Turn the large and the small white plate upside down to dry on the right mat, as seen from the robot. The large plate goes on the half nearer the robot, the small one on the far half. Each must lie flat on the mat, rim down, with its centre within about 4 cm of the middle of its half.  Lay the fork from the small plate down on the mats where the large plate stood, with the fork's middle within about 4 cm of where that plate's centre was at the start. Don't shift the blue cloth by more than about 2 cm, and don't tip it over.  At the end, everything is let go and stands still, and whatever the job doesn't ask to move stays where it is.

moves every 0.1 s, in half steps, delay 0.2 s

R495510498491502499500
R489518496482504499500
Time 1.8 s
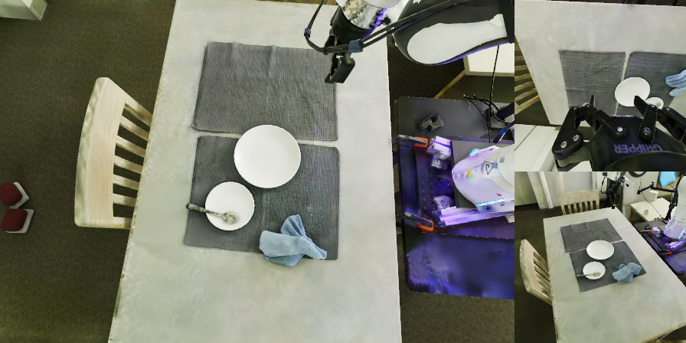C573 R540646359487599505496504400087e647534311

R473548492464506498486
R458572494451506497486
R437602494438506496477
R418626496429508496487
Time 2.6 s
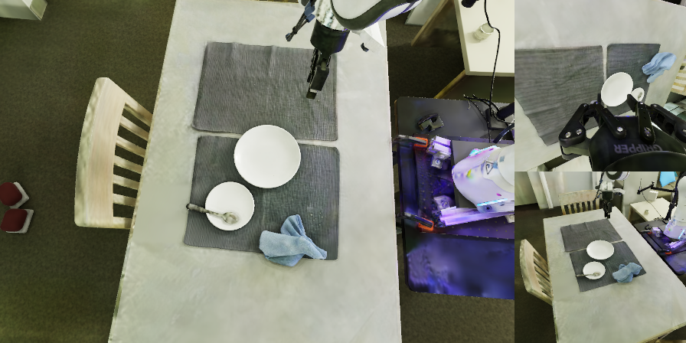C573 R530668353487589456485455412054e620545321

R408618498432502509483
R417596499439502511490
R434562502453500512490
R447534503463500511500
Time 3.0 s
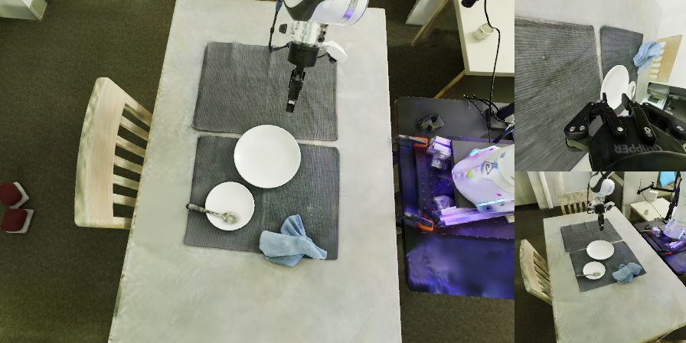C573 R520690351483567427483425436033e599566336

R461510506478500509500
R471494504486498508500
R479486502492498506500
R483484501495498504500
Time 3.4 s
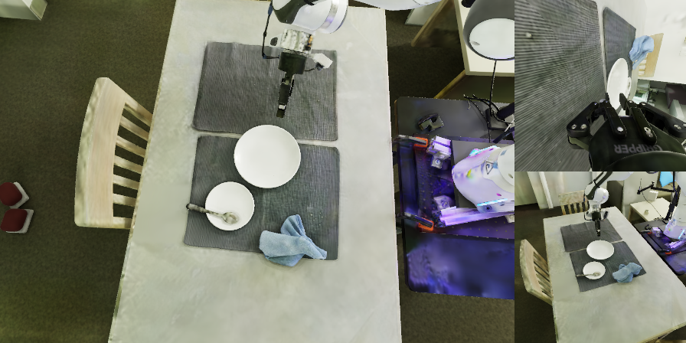C573 R516695352482558421485419444029e595577343

R487486501495500504500
R491490499
R494492501
R496496502
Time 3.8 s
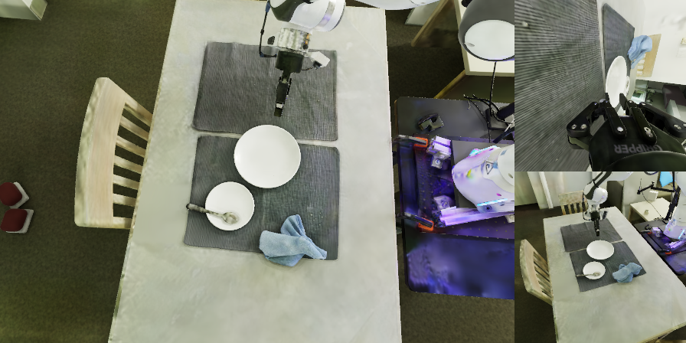C573 R514693352481557420486418445029e594578343

hold
hold
hold
hold
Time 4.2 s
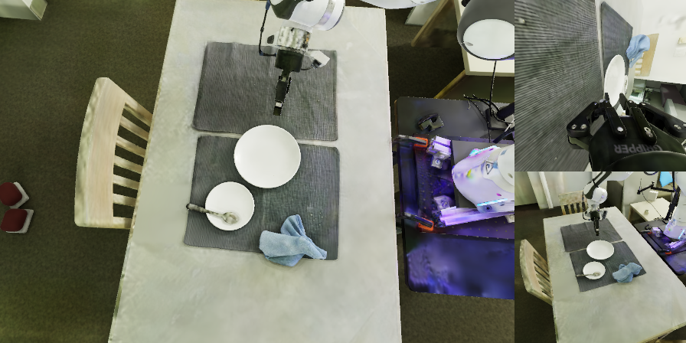C573 R514693352481556419486417446029e594579344

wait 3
R500516496496500502500
R501530491490500502500
R498542481488500503500
R496548476488500503500
R494542470493500503500
R490532467
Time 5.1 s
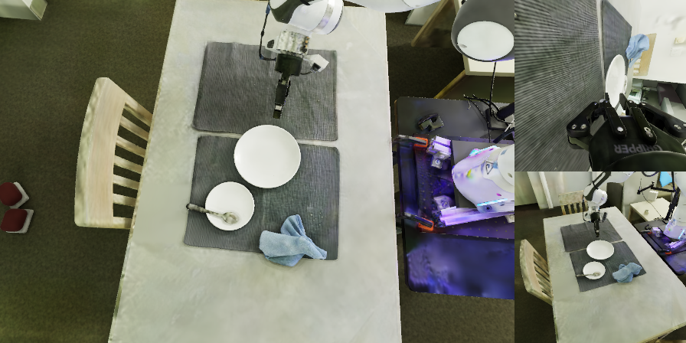C573 R514697350480552417487414450029e594582345

R489524470
R488520472
R491516484
R492514492
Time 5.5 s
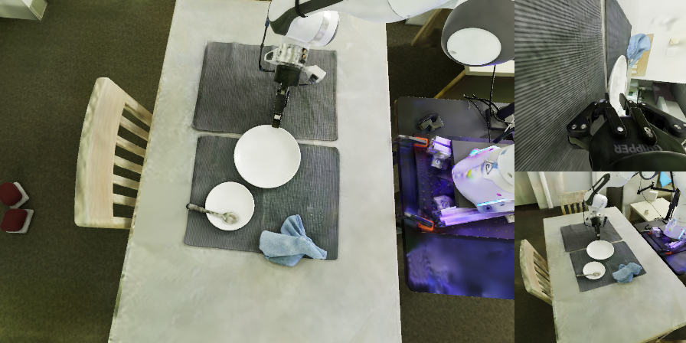C573 R513701344480548415488412454029e592585346

R495514498506500499470
R496512502506500499470
R496512502506500499473
R497510499506500499483
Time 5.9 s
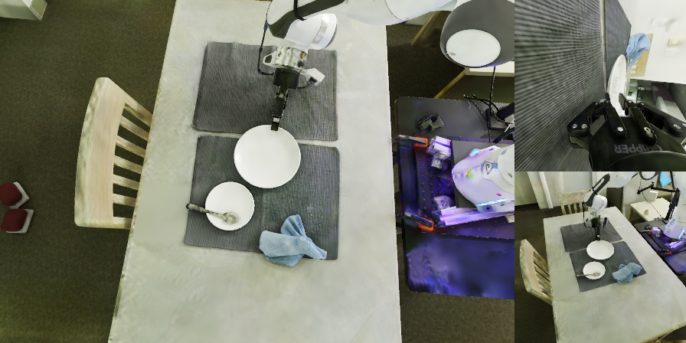C573 R512701343480548414488412454017e592586345

R497508499504500500493
R499506498504500500494
R500486500503500501494
R503466501503500501494
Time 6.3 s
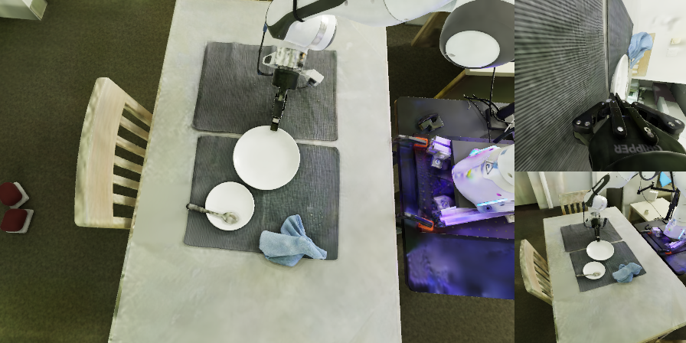C573 R512702343480549415488413452005e592586345

R503440501
R504414500
R508418499
R514432496
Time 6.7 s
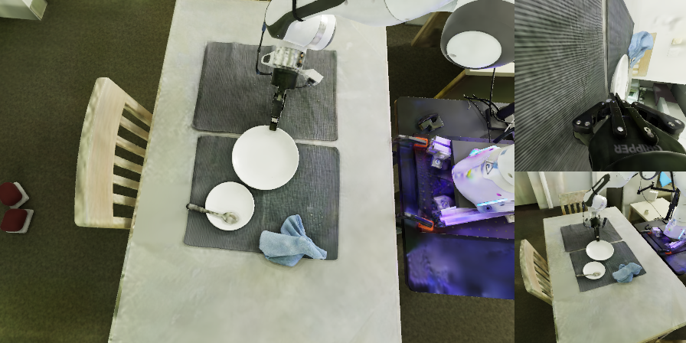C573 R510700344479550416490413451005e592584344

R521452493498500494494
R525468492497500493494
R524474490494500492494
R522474491495500493494
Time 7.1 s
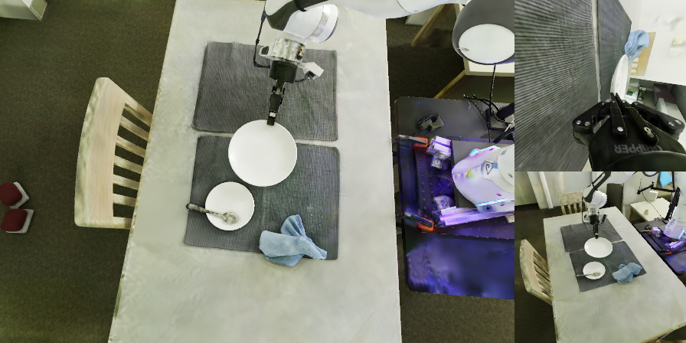C573 R509694345478551417491414450005e593580343

R519472494495500493494
R515474496
R510480498
R504490498
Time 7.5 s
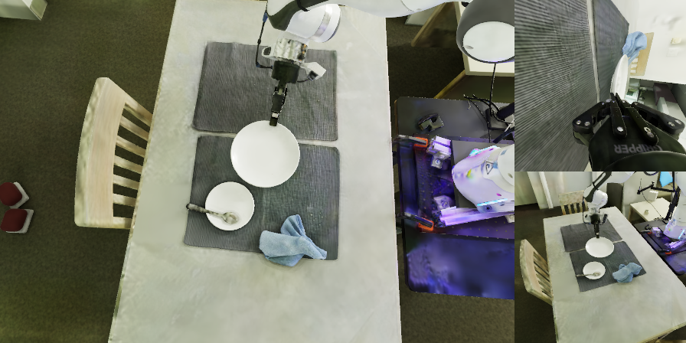C573 R512692344480550416488414451005e594578343

hold
R500504500
R498506501
R496506502
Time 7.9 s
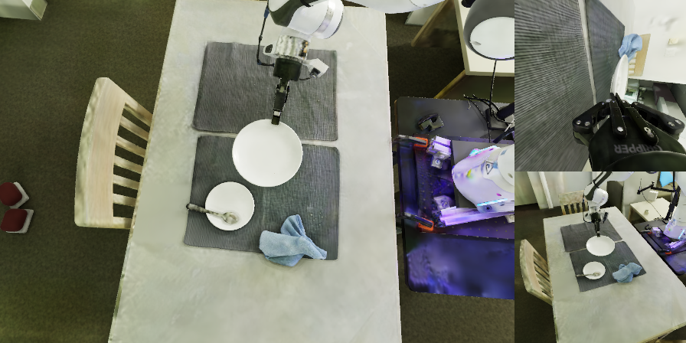C573 R512690343480550416488413452005e595577343

R496504502
R497504503
R496504502
R496504502
R496504502
R496504502
R494504502
R494502502
R494500502
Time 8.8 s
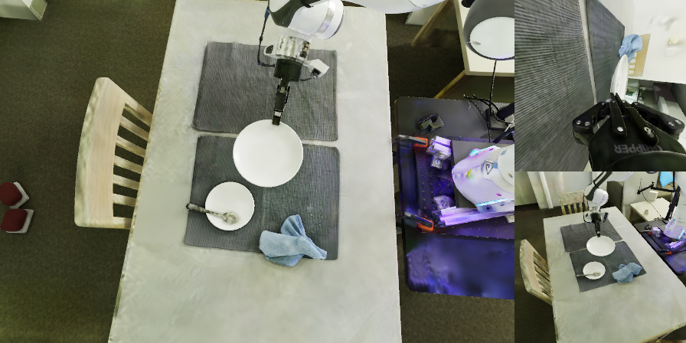C573 R513691343480550416487413452005e595577343

R496500502
hold
hold
hold
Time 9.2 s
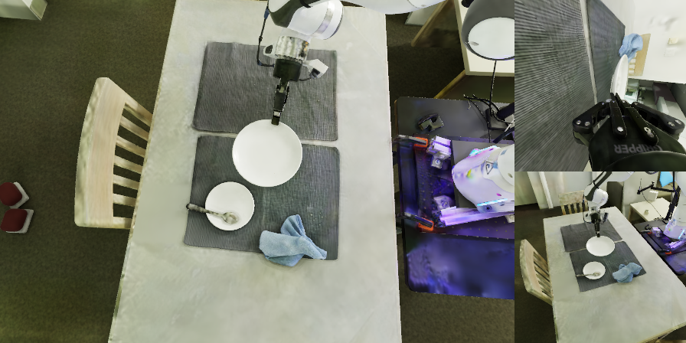C573 R512691344480550416488413452005e595578343

hold
R502482504508500499494
R503466507516500497494
R509434522534500492494
R516406537549502488494
R528374549571504483494
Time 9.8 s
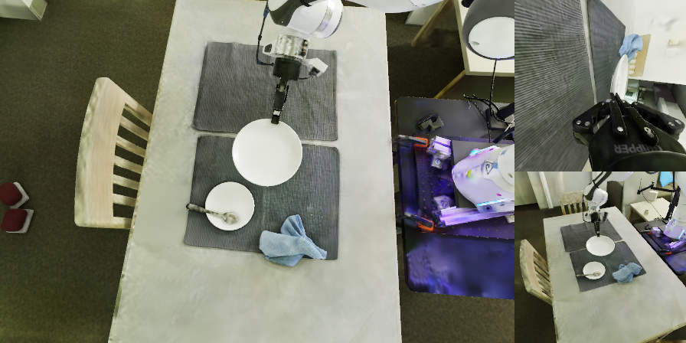C573 R512689345481552417489415449005e596574341

R538350553583506480494
R545344548591506479494
R550348540592508480494
R549368529593508484494
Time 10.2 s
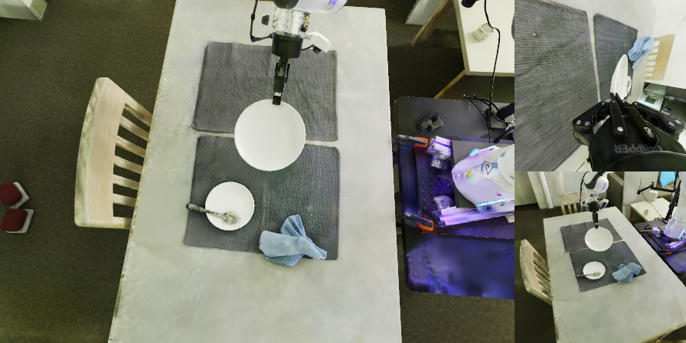C573 R513672356490580441483440422005e603560331

R547386523591508485494
R544408516592506487494
R537422510591504489494
R530442504590502492494
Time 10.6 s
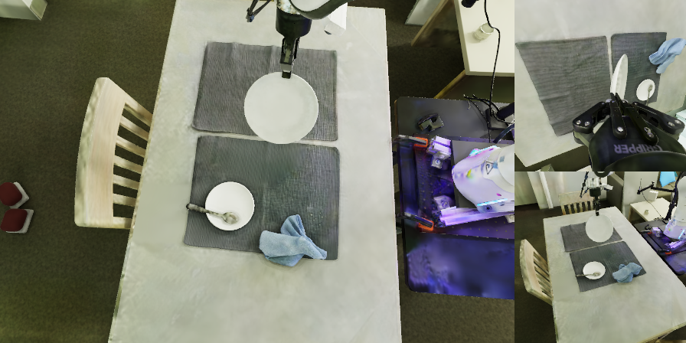C573 R519654362502599485478486403005e615546317

R523454499590502492494
R520476496588500493494
R517490493588498493494
R519512494585496490494
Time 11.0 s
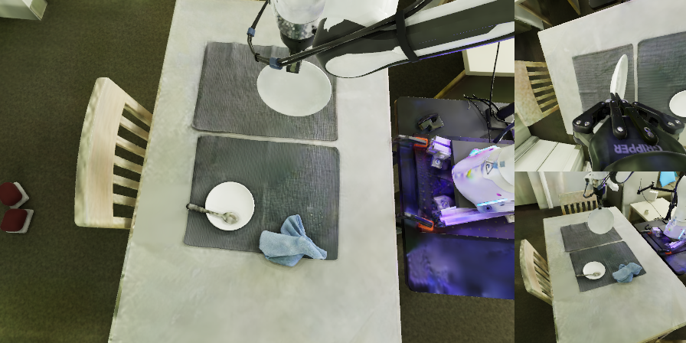C573 R524646364514592538480540411005e621541308

R519526498586496487494
R516550506586496487494
R513570514588496486494
R511584521583494486494
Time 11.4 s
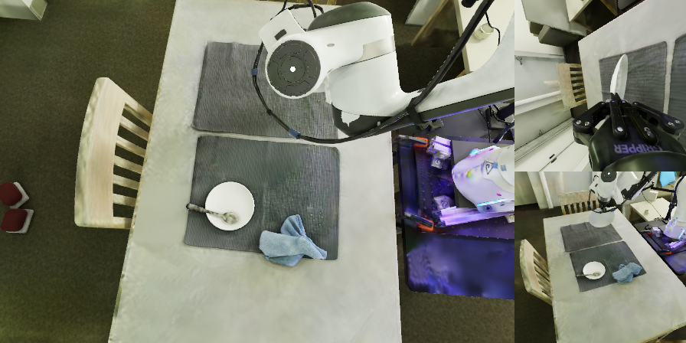C573 R528648365520569569484572432005e617543303

R509592527578494484494
R505582533563494489494
R499566538549494492494
R489544531532494497494
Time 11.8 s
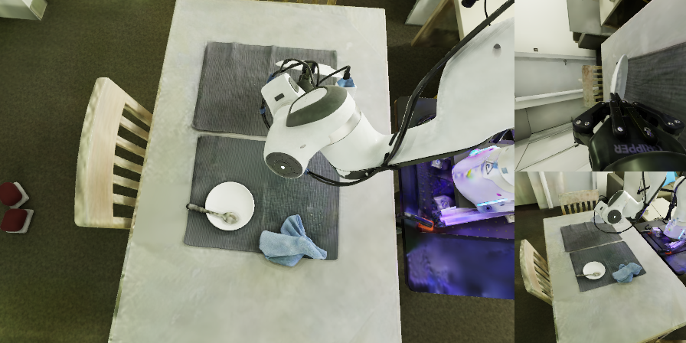C573 R534663368525537589492593464005e603553295

R484526520520494500494
R482518508512494502494
R482516499507494501494
R483518496505494502494
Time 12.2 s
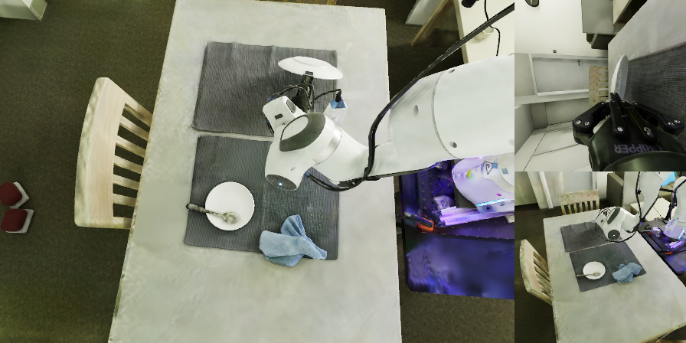C573 R534672372525526593495597475005e594563291

R488524497503494503494
R489518494503494501494
R489512494
R488506492
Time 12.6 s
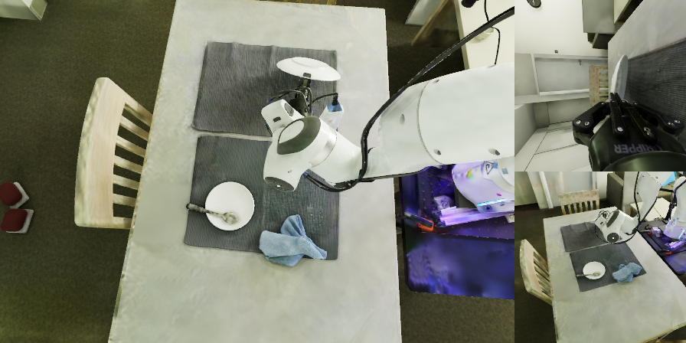C573 R534674373525524594495597476005e592566290

R488502492
R488500492499494503514
R491500493
R494500496
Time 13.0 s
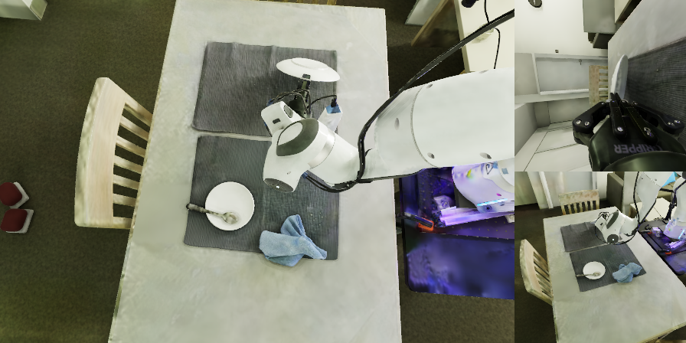C573 R533675372525524594495597477010e591567289

R497502497499498503495
R498512490498498501494
R499522483
R499536472494500501508
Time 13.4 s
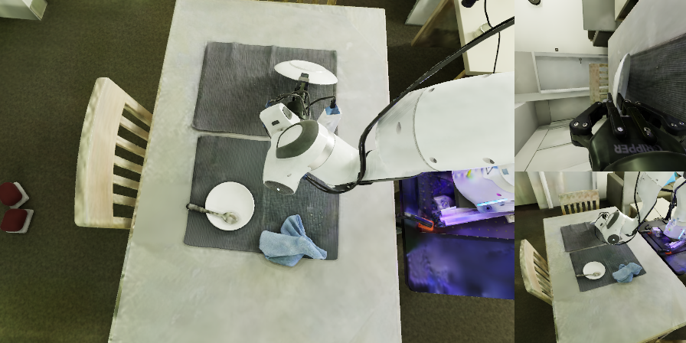C573 R532675371523524594494597477010e592567288

R498550466492502501505
R498562466488502503510
R501568467484504503506
R501574471482506503512
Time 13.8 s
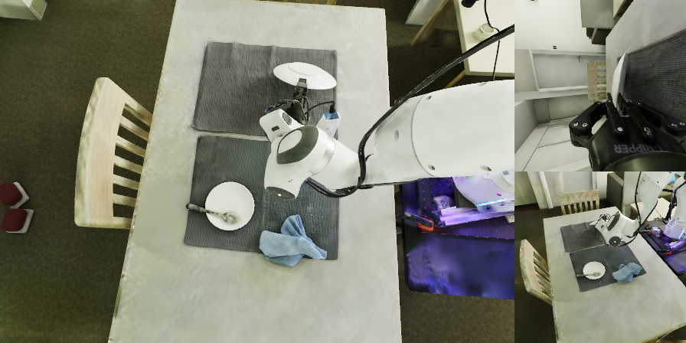C573 R530679368520526594494597475020e591568287

R503576477478508505507
R503576486476508504512
R505576491474508505507
R506570498476508504510
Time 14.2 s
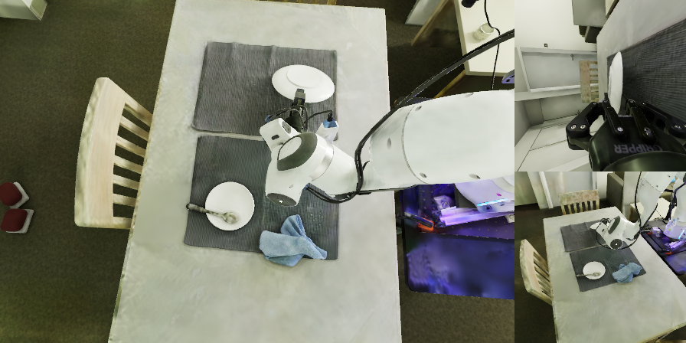C573 R530689364519535592493594466036e589571287

R508564499477508503505
R508552492481508502506
R506544484484508503500
R503530471487508501500
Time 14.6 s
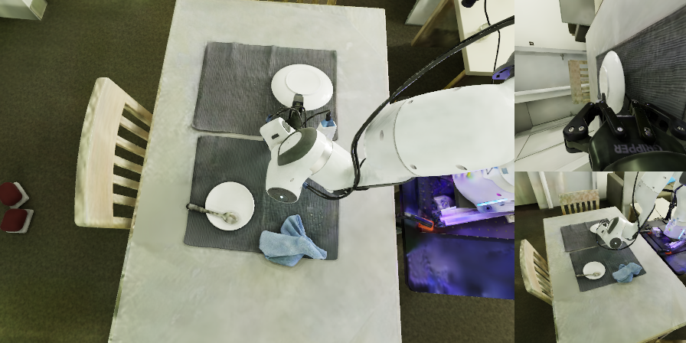C573 R529696364518542589491591458045e588572289

R497520458489508500500
R493512449492508501500
R493502442494508501500
R496482441497508497500
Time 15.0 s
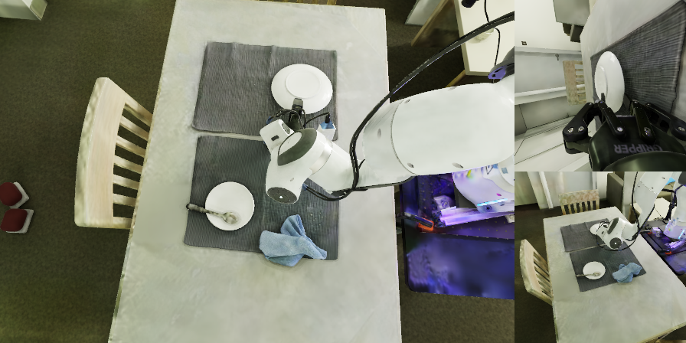C573 R528698360517546587490589455046e588572289

R500466439497508497500
R506470454496508495500
R513478468496508495500
R516488482495508493500
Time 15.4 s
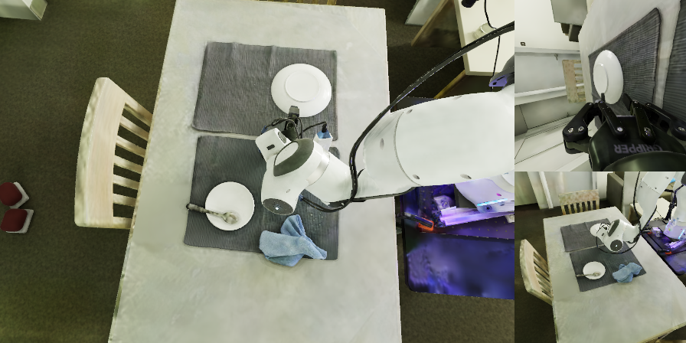C573 R525695353517545587488589456046e589572287

R519494490495508493500
R520498491494508492500
R519498490494506492500
R516498491495506493500
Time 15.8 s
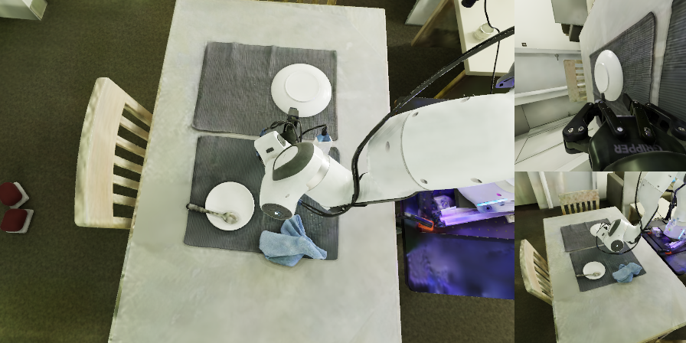C573 R526694352518545587488589456046e589571287

R510498493496504495500
R506500498
hold
hold
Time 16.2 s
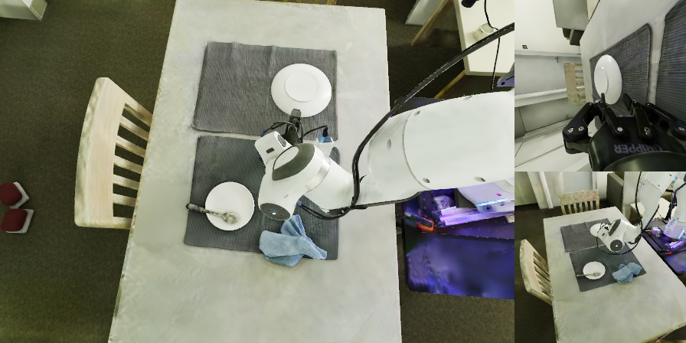C573 R527694351521546586489589455046e590570287

hold
hold
hold
hold
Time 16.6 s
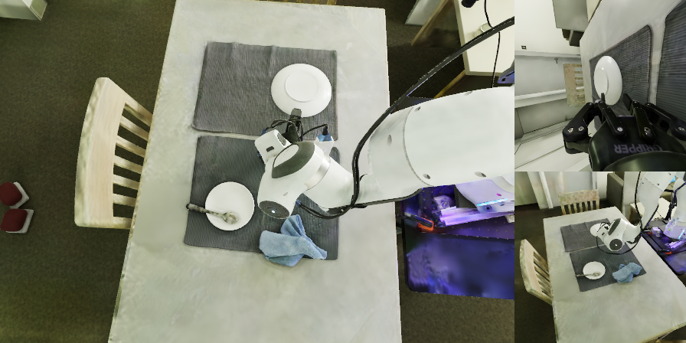C573 R527694351522547586489588454046e590569288

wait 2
R491486493495498504500
R483470486489498505500
R457460455475496508500
R433454431462496512500
R403460400451494517495
R384468382443494520495
R371484372441494521494
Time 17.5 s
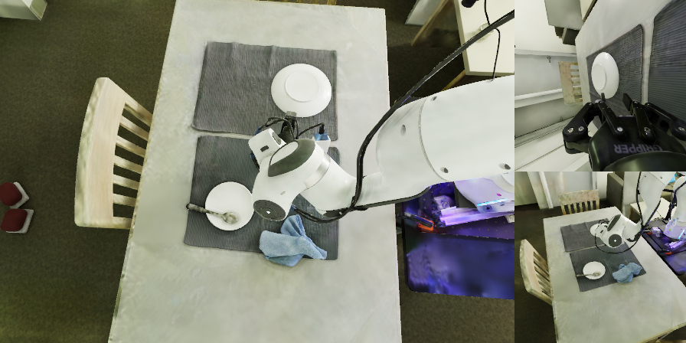C573 R517687340518562577485579440043e593565290

R365498368442494523500
R362512370444494522500
R360520371444494522500
R355532370444496522500
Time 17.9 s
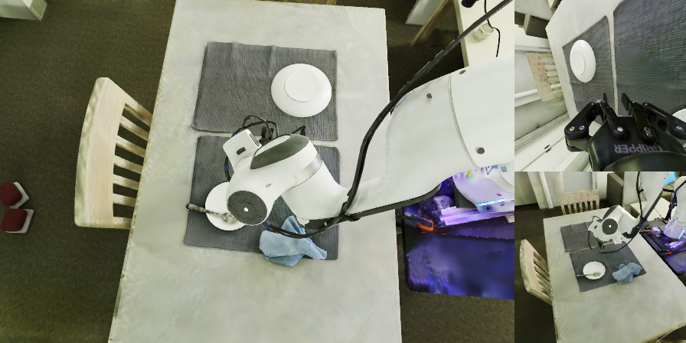C573 R499684319508583555479555419039e593564293

R350542373444496522500
R351550376447498523494
R354554382449498522494
R372558398454498520495
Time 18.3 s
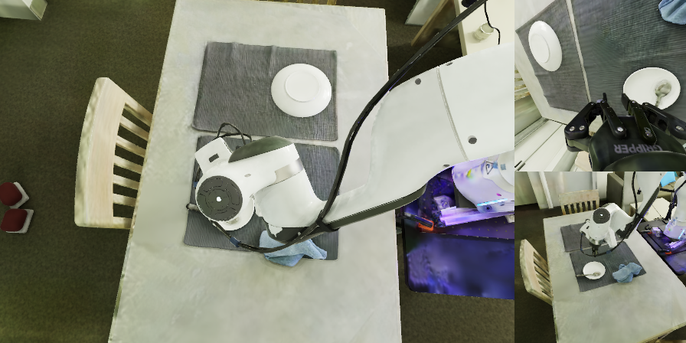C573 R481685299498596529476528407035e589570296

R386558412458500520500
R411558438468500516500
R432556457473500514500
R453544477482500510500
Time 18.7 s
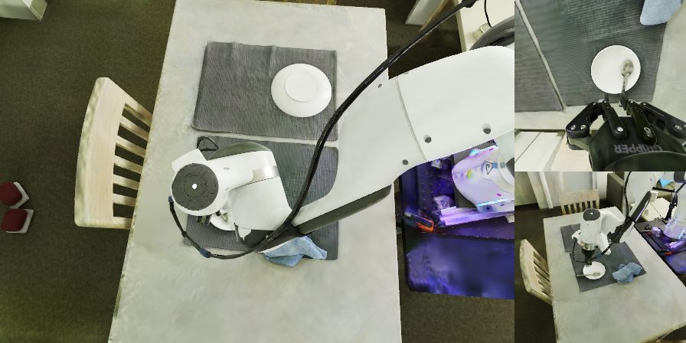C573 R468690287491599511475508404033e584578298

R467532490490500507500
R479522496496500506500
R483518496
R487518495
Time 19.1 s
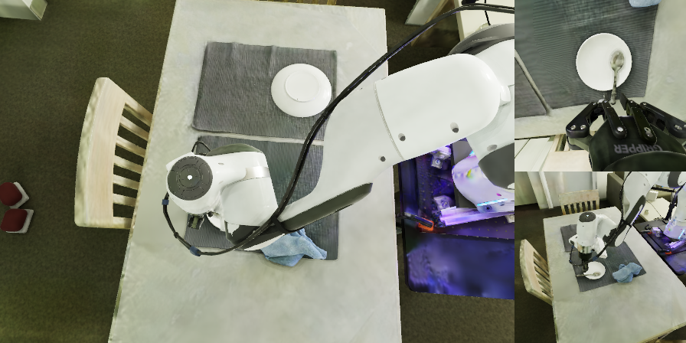C573 R464693285489599504474501403033e581583300

R488518497
R491518499
R494514501
R496508502
